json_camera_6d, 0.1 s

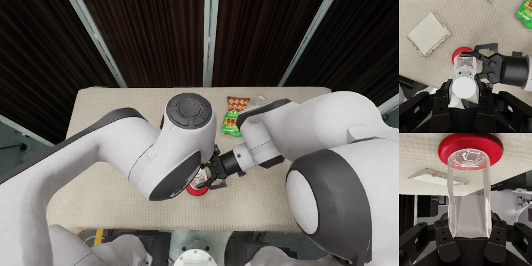R -8 157 771, -88 43 20, 33 86 -38, 50. L -11 95 627, 1 40 92, 92 -35 14, 34. Camera 876, -1 -40 -92
{"right": {"position": [-0.008, 0.157, 0.771], "rotation": [0.332, 0.271, 0.904, 0.333, 0.863, -0.381], "gripper": 0.050}, "left": {"position": [-0.011, 0.095, 0.627], "rotation": [-0.381, -0.848, 0.369, 0.925, -0.354, 0.141], "gripper": 0.034}}

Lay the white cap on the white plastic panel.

{"right": {"position": [-0.008, 0.157, 0.771], "rotation": [0.332, 0.272, 0.903, 0.332, 0.863, -0.381], "gripper": 0.085}, "left": {"position": [-0.039, 0.088, 0.630], "rotation": [-0.379, -0.849, 0.369, 0.925, -0.352, 0.140], "gripper": 0.000}}
